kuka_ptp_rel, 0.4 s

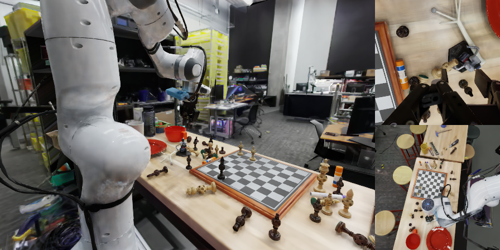R joints 9 -3 17 -125 12 125 27, 467 261 175, -4 15 -99, 13 98 14, 41. Camera -97 -389 391, 64 73 -24, 75 -66 0

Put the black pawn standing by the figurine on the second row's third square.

PTP_REL {A1 2.78, A2 11.32, A3 0.03, A4 11.46, A5 -10.55, A6 -1.52, A7 3.15}
GRIP(41.7)
